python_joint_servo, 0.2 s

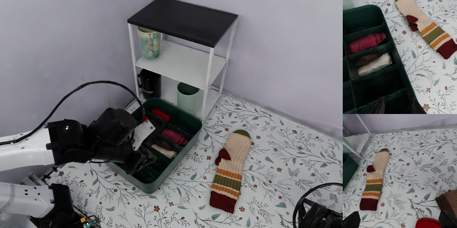R joints 39 75 53 -11 7 25, 318 -158 206, 72 44 -54, 32 -90 -29, 95. L joints -31 53 41 -35 -4 -8, 242 264 161, 63 -29 -72, -39 -92 3, 32. Camera -49 -8 755, 56 38 -73, 56 -83 0
right.servo_j([0.685, 1.302, 0.918, -0.198, 0.114, 0.442])
right.gripper.move(0.095)
left.servo_j([-0.547, 0.930, 0.718, -0.614, -0.067, -0.139])
left.gripper.move(0.032)

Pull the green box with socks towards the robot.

left.servo_j([-0.347, 1.019, 0.760, -0.777, -0.103, -0.210])
left.gripper.move(0.033)
